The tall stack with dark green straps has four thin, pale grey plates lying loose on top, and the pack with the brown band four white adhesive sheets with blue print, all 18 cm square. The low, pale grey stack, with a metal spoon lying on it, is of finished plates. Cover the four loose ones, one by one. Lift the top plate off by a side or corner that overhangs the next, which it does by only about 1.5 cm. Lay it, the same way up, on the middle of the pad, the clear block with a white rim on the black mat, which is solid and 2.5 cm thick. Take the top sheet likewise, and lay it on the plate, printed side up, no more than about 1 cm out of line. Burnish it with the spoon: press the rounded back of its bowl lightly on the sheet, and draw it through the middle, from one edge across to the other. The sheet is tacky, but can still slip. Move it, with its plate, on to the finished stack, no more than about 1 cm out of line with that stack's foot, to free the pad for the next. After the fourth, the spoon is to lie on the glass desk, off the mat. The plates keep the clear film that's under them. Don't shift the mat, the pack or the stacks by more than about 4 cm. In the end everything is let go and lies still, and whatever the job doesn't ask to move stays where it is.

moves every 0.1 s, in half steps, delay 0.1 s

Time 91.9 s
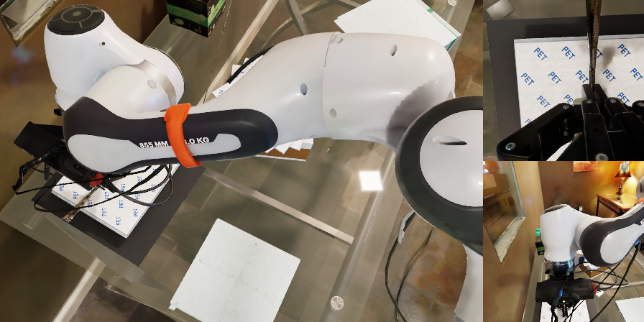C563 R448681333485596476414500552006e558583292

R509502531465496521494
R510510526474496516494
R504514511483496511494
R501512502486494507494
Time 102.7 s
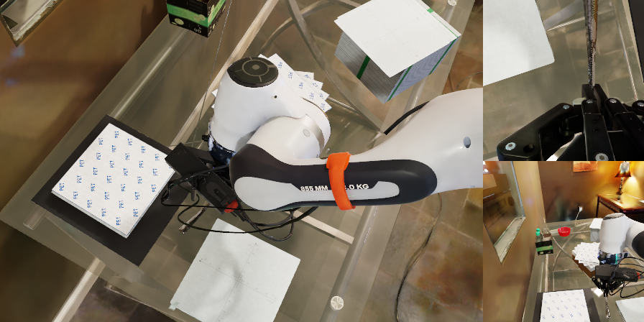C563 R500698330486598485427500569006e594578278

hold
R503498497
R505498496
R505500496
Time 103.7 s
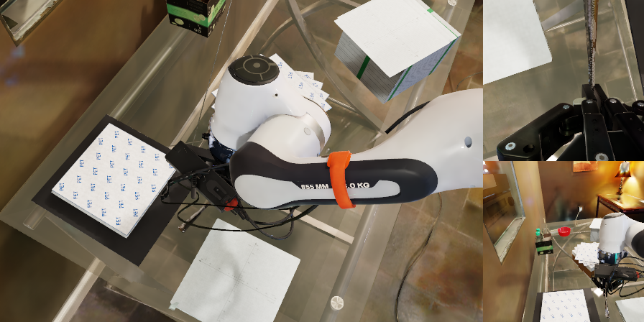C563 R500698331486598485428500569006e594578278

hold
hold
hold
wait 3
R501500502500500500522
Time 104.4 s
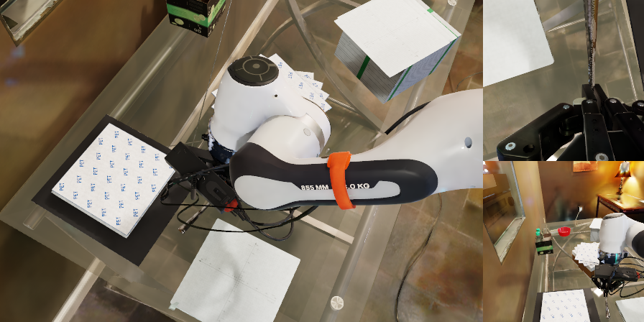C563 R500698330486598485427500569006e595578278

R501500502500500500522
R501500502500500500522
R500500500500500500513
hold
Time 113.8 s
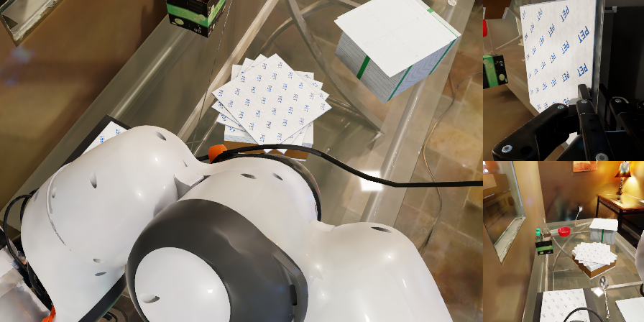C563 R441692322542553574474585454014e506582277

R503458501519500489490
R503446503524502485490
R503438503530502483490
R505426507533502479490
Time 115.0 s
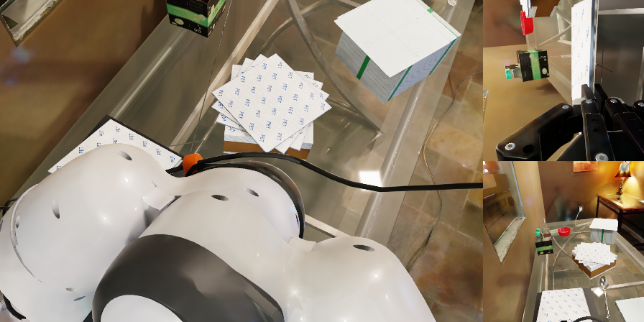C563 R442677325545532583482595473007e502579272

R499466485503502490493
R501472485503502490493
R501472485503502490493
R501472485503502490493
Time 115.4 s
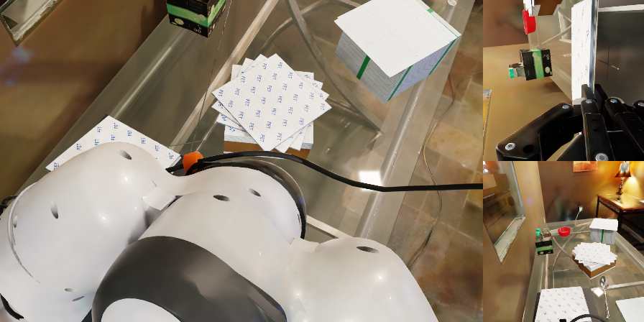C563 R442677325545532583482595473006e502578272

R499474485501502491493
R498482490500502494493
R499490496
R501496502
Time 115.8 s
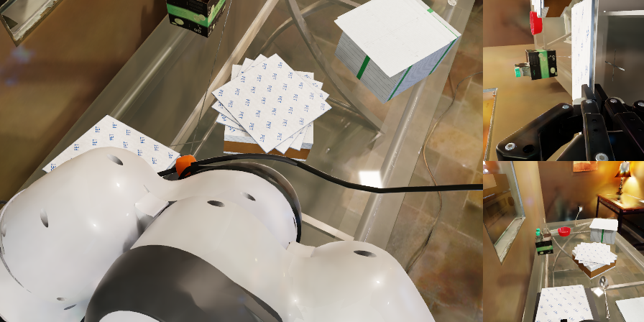C563 R442673323547529583486596475006e501577271

R501502504
R501504504
R501506504
R499506503
R501506502
R501506502
R501506502
R501506502
R501506502
R498506501
R498506501
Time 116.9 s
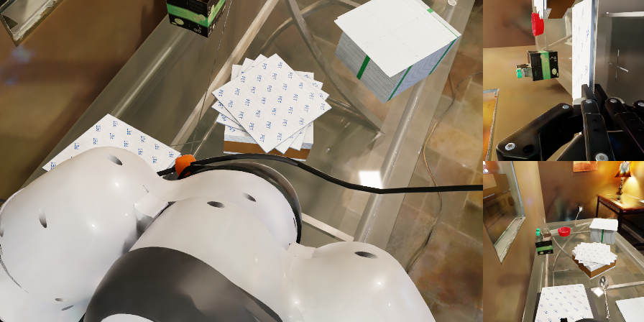C563 R442673324548529583486596474006e501577270

R498506501
R498504501
hold
hold
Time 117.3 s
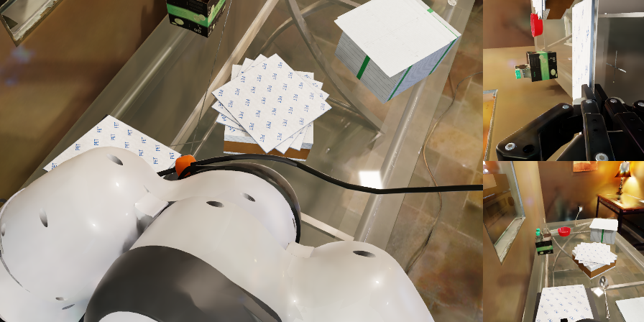C563 R442673324548530583486596474006e501577271

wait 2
R505492496
R511484494
R541482478
R574482464500500500493
R616486444503512501493
R645488431505522502493
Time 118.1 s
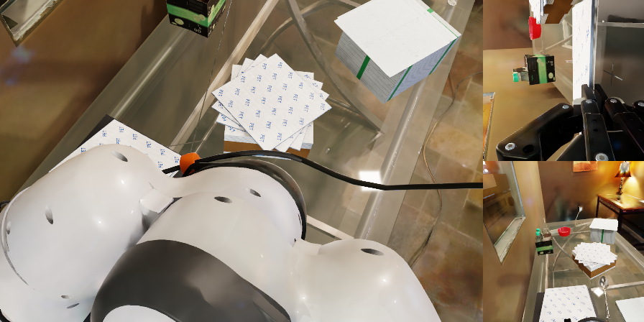C563 R448674320550531581486595472006e503576272

R643488432507540502493
R630486437507552502493
R603484449507562502493
R582484457507568502493
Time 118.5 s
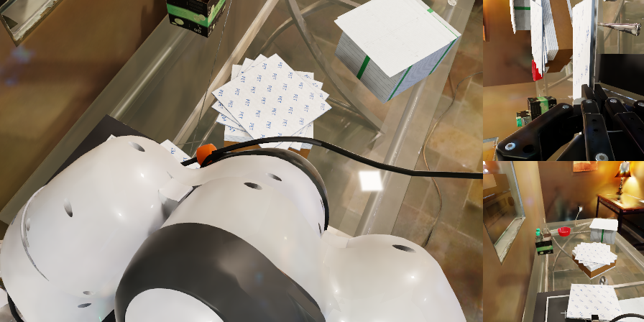C563 R466675312565530570482595476006e506574273

R564490466507574502493
R555498469505578502493
R547506472504580500493
R543510471504582499493
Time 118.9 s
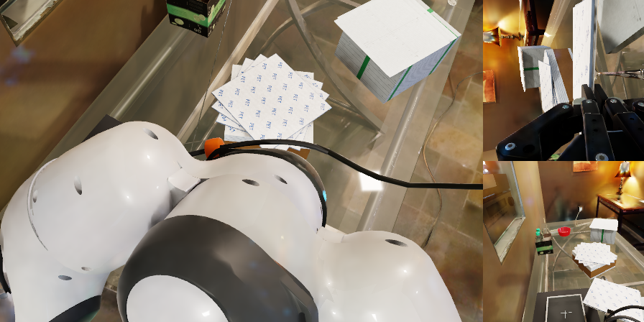C563 R478673307587530539474595486006e506578275

R540510470504582499493
R538508469503582497493
R535506468505582496493
R533504469505580496493
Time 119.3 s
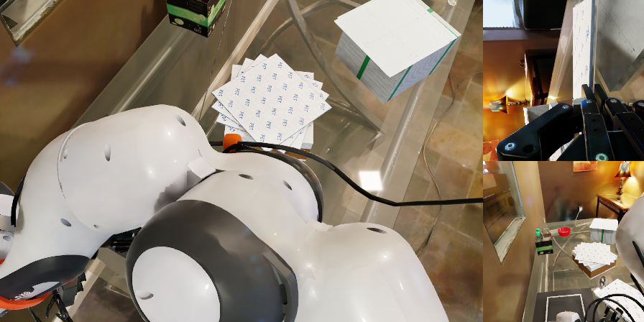C563 R484674303595530502470595497006e508585279

R529504470504576494493
R528502472502570495493
R528506472502558495493
R530510472502548495493
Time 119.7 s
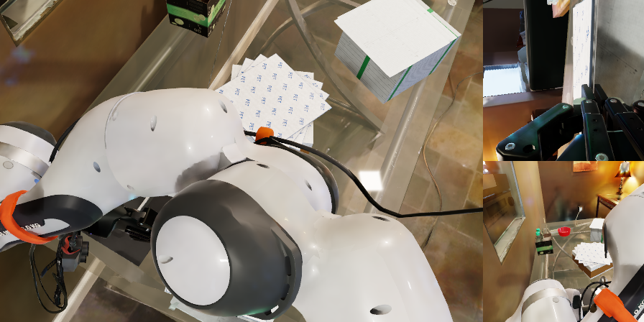C563 R489675301591530472471595506006e511590283

R528522472504532492493
R524536474504518492493
R513540478504508494493
R505536479505504496493
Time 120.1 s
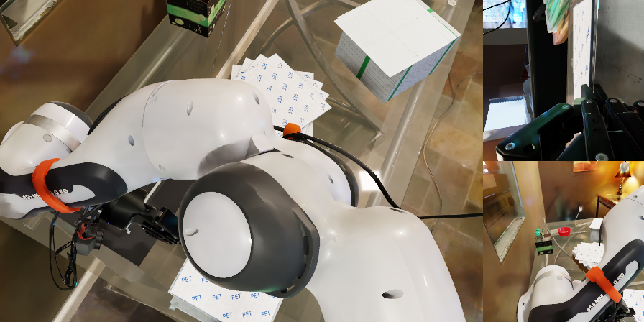C563 R494680299586529457473596510006e516593287

R503522484505502496493
R502510489505502496493
R502504493506502498493
R500502494506502498493
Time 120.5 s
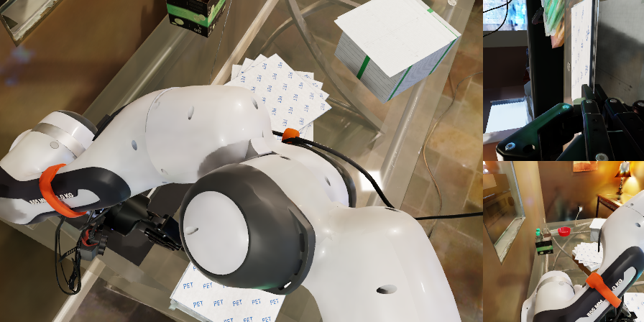C563 R494682297586528457474596510006e516595287

R500502494506502498493
R500502494506502498493
R502502493
R502502493
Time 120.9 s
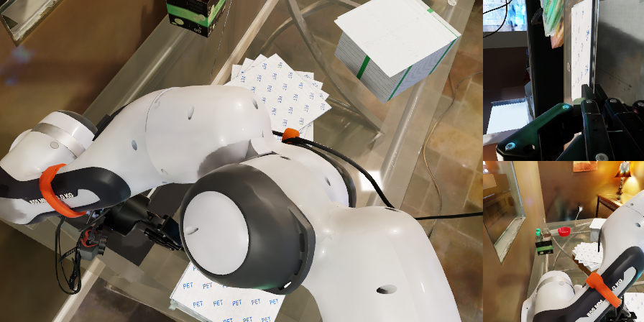C563 R494682297586528457474596511006e516595287

R502500495
hold
hold
hold
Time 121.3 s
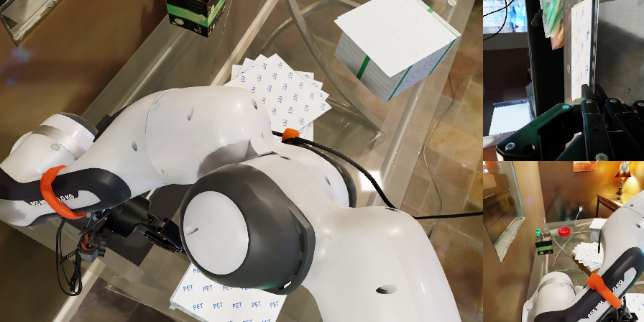C563 R494683296586528456475596512006e516595287

hold
hold
hold
hold
hold
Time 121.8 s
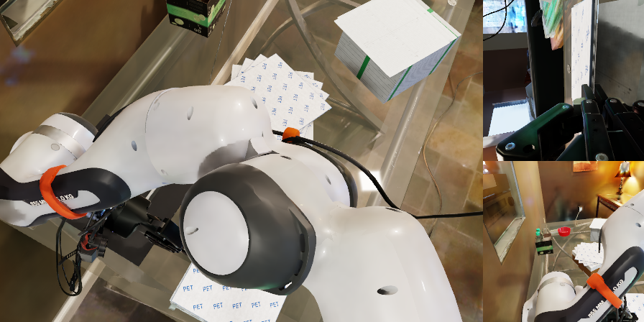C563 R494682296585528456475596513006e517595287

hold
hold
hold
R500500500500498500540
R500500500500498500540
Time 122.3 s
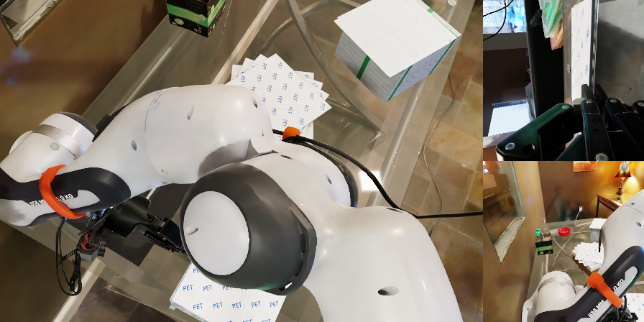C563 R494682296585528456475596513007e517594287

R501500502500498500540
R503498501499498498540
R501498502499498498540
R501498502499498498540
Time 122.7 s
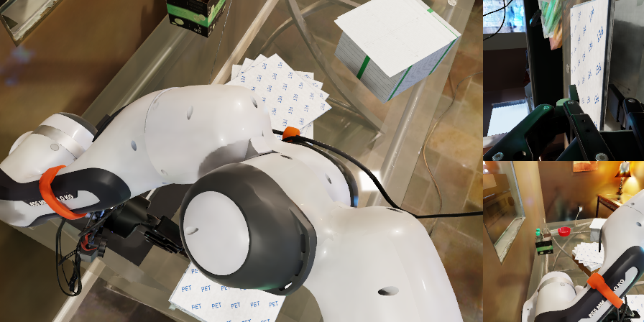C563 R494683296585528456475596513042e517594287

R501498502499498498540
R501498502499500498538
R501498502499500498529
R501498502499500498521
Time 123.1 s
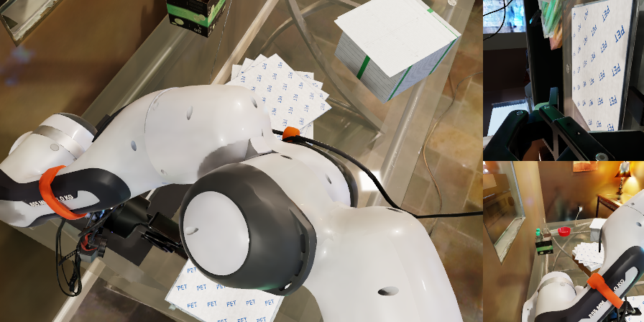C563 R494683296585528457475596513073e517594287

R501498502499500498512
hold
hold
hold
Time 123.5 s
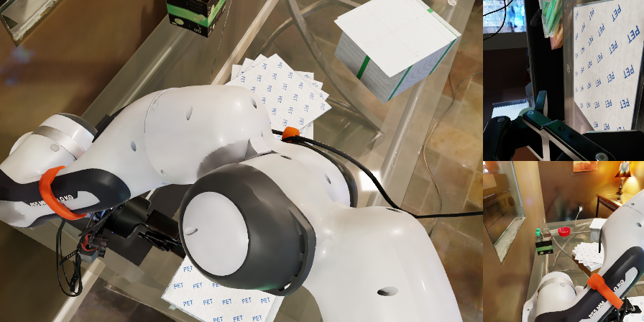C563 R494683296586528457475596513089e516594287

hold
hold
hold
hold
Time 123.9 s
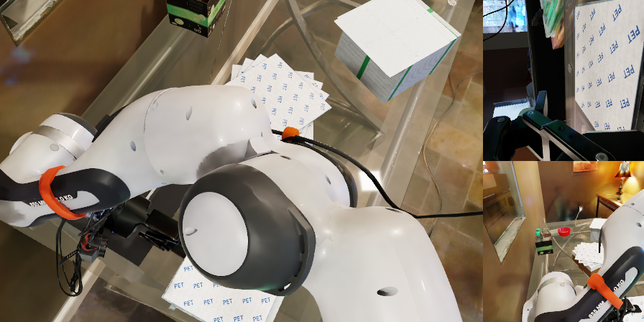C563 R494682296586528457476596513089e516594287

hold
R491494505
R484486508
R487468516499498503500
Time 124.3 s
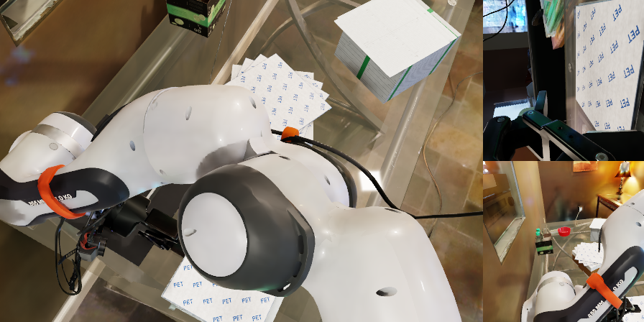C563 R494681297586528457476596513089e516594287

R492454518
R525432527499492503485
R556412535501486502485
R592402547500478504460
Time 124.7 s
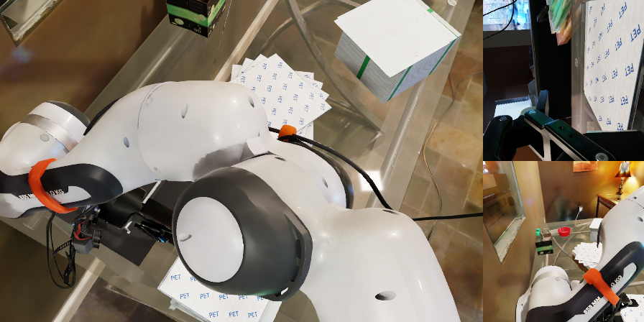C563 R494674301587527459476596512078e517590286

R622400553500472504460
R639412564500466506460
R646424572500462506460
R638446583500456506469
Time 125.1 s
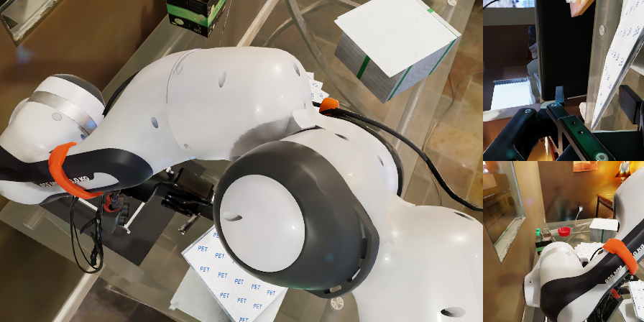C563 R508661311591527469474596509054e525579286

R628464591501452508478
R614482601501448508488
R604492607499446509500
R593500613498446507500
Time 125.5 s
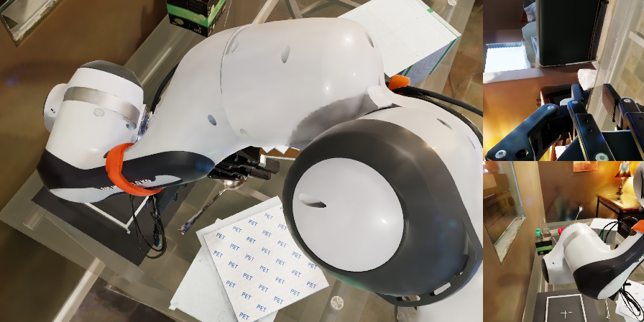C563 R526655328595528489472596503027e537568284

R587504615498446507500
R580510618498446507500e560442465
R579512620496446508500e560446465
R578512623496448508500
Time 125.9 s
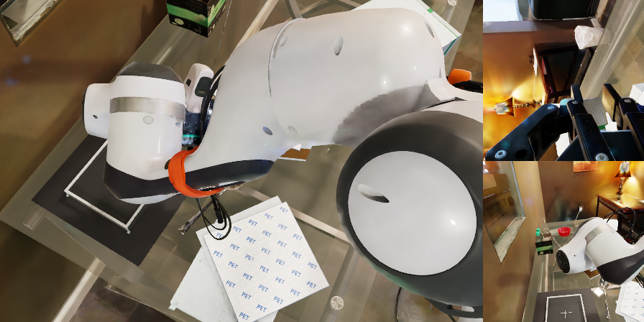C563 R538655349595530513470595496028e545562282

R576512623496450508500
R576514625498452507500
R574518626498454507500
R571522621496460506500
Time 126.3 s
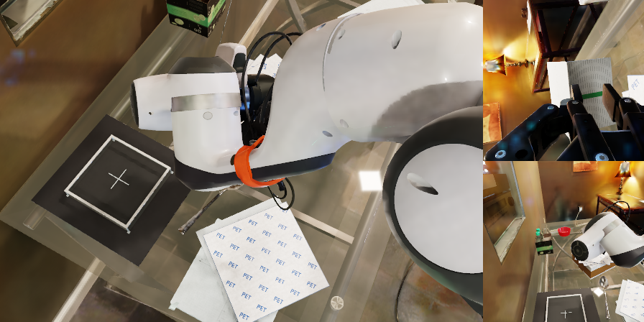C563 R552656374587531537471595488028e554559280

R567524616496464506500
R555526603496472508500
R546528596496478508500
R536534579496486508500
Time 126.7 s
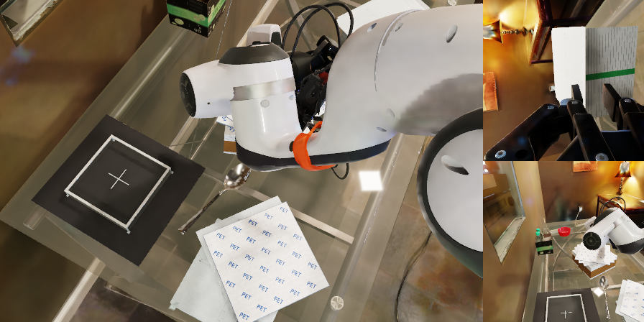C563 R564655391581530550474595484028e560560280

R529542566495490510500
R517546547495494510500
R510544533495496510500
R503540518497496510500
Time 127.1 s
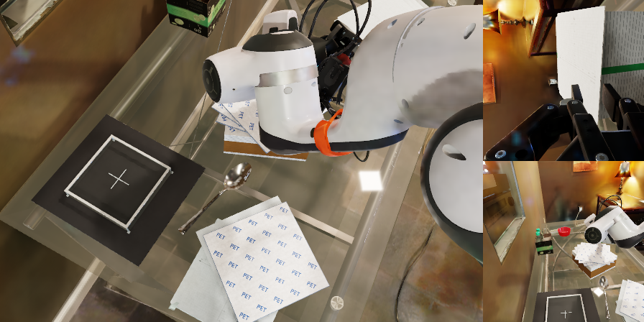C563 R569656398580530551475595483028e563563281

R495536510497496510500
R491532505497494510500
R491530503497494510500
R492530503497496510500
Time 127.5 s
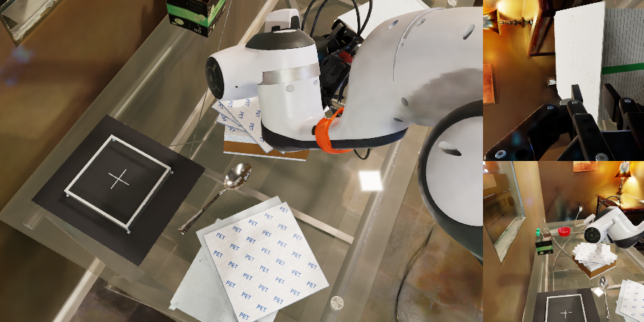C563 R570657400580531551475595482028e563564283

R492530503497496510500
R496526501499496509500
R498518501500498506500
R497508499
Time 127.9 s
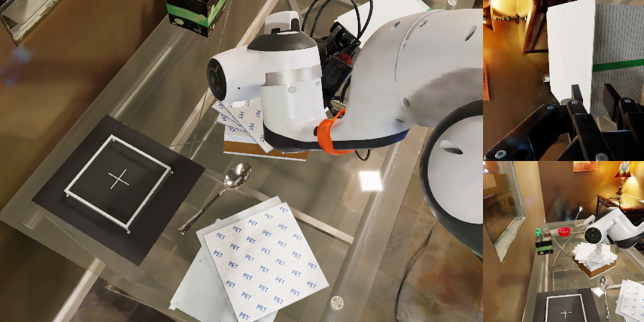C563 R569661400578534552473594480028e564565283

R497502497
R495498498
R497498499
hold
